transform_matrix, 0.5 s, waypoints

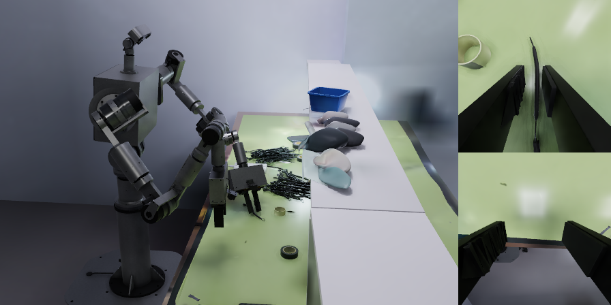R 349 -441 133, 3 0 -100, 2 -100 0, 72. L 445 -152 22, 29 -50 -81, -86 -51 1, 22. Camera 509 -1779 844, -9 93 -34, 100 10 0
right matrix: 0.999 0.020 0.026 0.349 0.020 -1.000 0.001 -0.441 0.027 -0.001 -1.000 0.133; gripper: 0.072
left matrix: 0.421 -0.859 0.293 0.445 -0.698 -0.513 -0.500 -0.152 0.580 0.006 -0.815 0.022; gripper: 0.022

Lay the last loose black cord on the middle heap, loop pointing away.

right matrix: 0.999 0.021 0.027 0.351 0.021 -1.000 0.002 -0.442 0.027 -0.001 -1.000 0.134
left matrix: 0.419 -0.860 0.290 0.442 -0.697 -0.510 -0.504 -0.154 0.582 0.009 -0.813 0.018; gripper: 0.001
